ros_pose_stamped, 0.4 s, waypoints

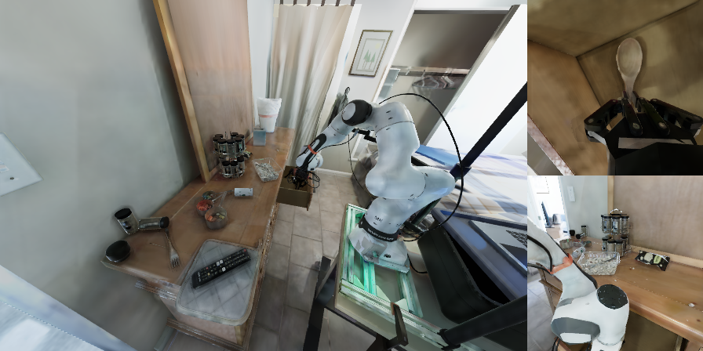R 423 -385 81, 2 13 -99, 99 -13 0, 16. Camera 234 598 801, 38 -75 -54, -88 -47 4
pose: {position: {x: 0.4230, y: -0.3850, z: 0.0807}, orientation: {x: -0.748, y: -0.660, z: -0.051, w: 0.044}}
gripper: {position: 0.0158}

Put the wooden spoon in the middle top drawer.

pose: {position: {x: 0.4255, y: -0.3827, z: 0.0607}, orientation: {x: -0.744, y: -0.666, z: -0.041, w: 0.035}}
gripper: {position: 0.0000}
